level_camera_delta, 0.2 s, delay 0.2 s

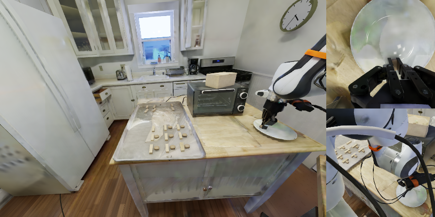R 564 404 470, 1 100 -1, -48 -1 -88, 14. Camera 428, -3 47 88, 100 7 0

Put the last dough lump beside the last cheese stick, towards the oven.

R494460500500500500486
